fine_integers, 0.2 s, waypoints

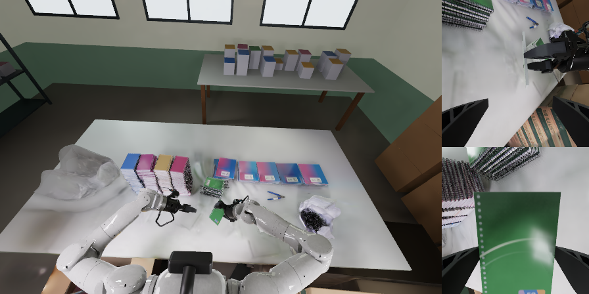R 413 -81 148, 31 60 -74, -32 -67 -67, 81. L 382 76 230, 11 -78 -61, -36 -60 71, 84. Camera -57 -70 1206, 69 0 -72, 3 -100 3
41312,-8054,14787,-23548,5418,-2339,8104,38152,7574,22972,22202,-3501,3175,8417

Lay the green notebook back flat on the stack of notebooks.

42039,-14221,14094,-25246,3710,-2108,6822,38174,10634,24312,22285,-3478,3295,8980
